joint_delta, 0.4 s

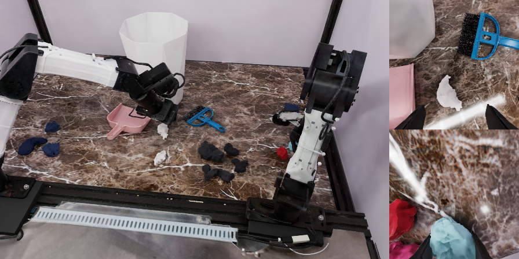R joints -16 95 50 -43 -7 -78, 260 -465 17, 7 11 -99, 86 -51 0, 44. L joints -63 124 97 -38 -20 -37, 279 -30 79, 47 -21 -86, -37 -93 2, 71. Camera -486 -221 767, 72 9 -69, 12 -99 0

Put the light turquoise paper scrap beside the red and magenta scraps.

R502504507498479497493 L497506513478478492499
